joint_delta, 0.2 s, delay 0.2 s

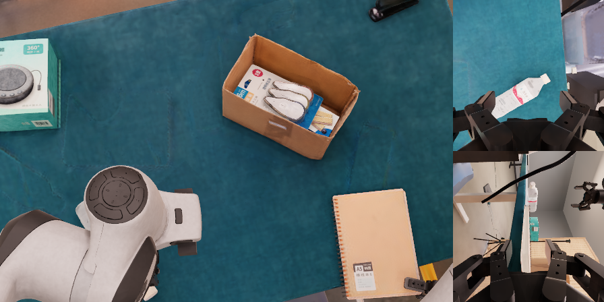R joints -47 58 -29 -126 49 72 29, 156 -407 8, 42 91 -1, 1 0 100, 45. L joints -29 -31 -5 -156 -3 125 22, 300 53 245, -1 0 -100, -99 12 1, 85. Camera 118 -33 1252, 29 -6 -95, -21 -98 0

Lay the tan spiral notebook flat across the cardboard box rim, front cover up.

R500501500503500500500496 L500500500500500500500501
